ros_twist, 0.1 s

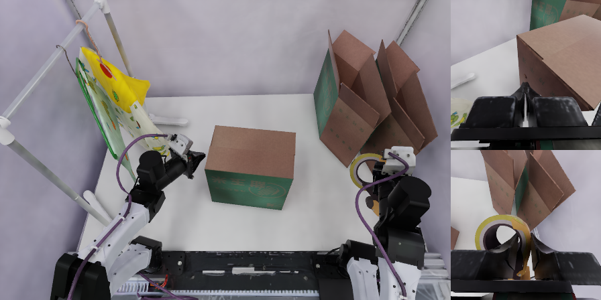R 211 -379 272, 93 -31 -22, -24 -93 30, 25. L 297 148 207, 74 -65 -15, -65 -76 5, 0. Camera -147 24 953, 53 5 -85, 3 -100 -5

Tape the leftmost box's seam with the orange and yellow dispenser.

right_twist: {linear: {x: -0.067, y: -0.154, z: -0.162}, angular: {x: 0.37, y: 0.44, z: -0.69}}
right_gripper: {position: 0.000}
left_twist: {linear: {x: 0.000, y: 0.008, z: -0.002}, angular: {x: -0.01, y: 0.03, z: -0.02}}
left_gripper: {position: 0.000}
